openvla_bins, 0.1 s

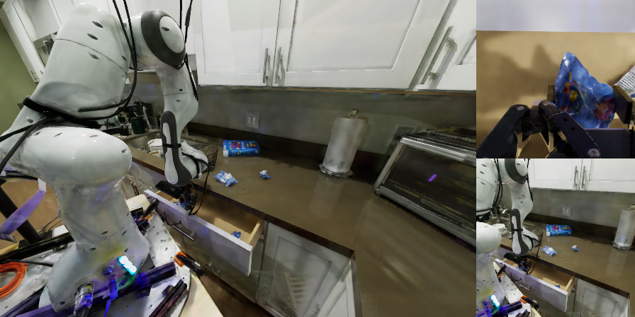R -261 244 765, -2 90 43, -87 -23 44, 61. Camera 448, 1 -89 -45

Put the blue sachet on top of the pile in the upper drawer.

128 130 129 128 128 128 58
